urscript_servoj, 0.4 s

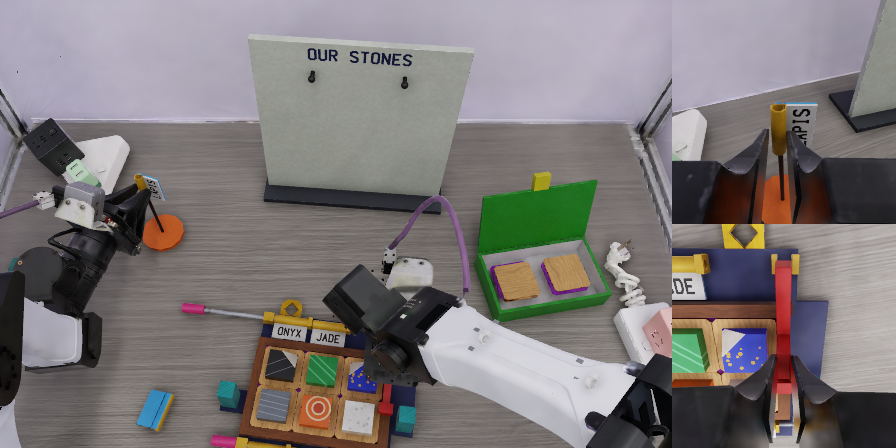R joints 44 103 69 -41 20 50, 275 -78 57, 40 -7 -91, -14 -99 1, 10. L joints 6 123 46 88 27 -3, 510 284 135, 92 -35 17, -35 -94 -2, 12. Camera -11 2 861, 54 -1 -84, -1 -100 1
servoj([0.7664, 1.8031, 1.1979, -0.7113, 0.3412, 0.8717]) # right
rq_move(226) # right
servoj([0.1094, 2.1503, 0.8022, 1.5346, 0.4647, -0.0566]) # left
rq_move(221) # left

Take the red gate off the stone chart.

servoj([0.6967, 1.8369, 1.3125, -0.7473, 0.3377, 0.8096]) # right
rq_move(255) # right
servoj([0.1111, 2.1716, 0.8067, 1.5149, 0.4669, -0.0523]) # left
rq_move(255) # left
